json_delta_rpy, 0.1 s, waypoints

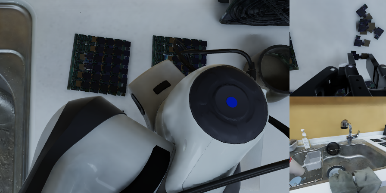R 526 -324 46, 2 -2 -100, -98 20 -2, 22. Camera 453 -208 699, 23 -13 -97, -3 -99 12

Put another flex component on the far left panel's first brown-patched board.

{"arm": {"position": {"x": 54.7, "y": 34.6, "z": -2.7}, "rotation": {"roll": 1.2, "pitch": 1.2, "yaw": -22.2}, "grip": 0.01}}
